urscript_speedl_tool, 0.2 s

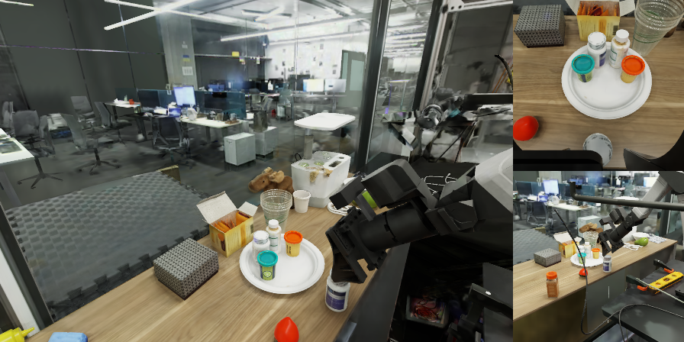R 168 369 396, -55 69 48, 65 0 76, 66. Camera 472, -1 36 93, 100 2 0

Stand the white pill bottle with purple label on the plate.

speedl(in_tool([-0.020, -0.002, 0.031, 0.00, -0.01, 0.00]), a=5)
rq_move(27)
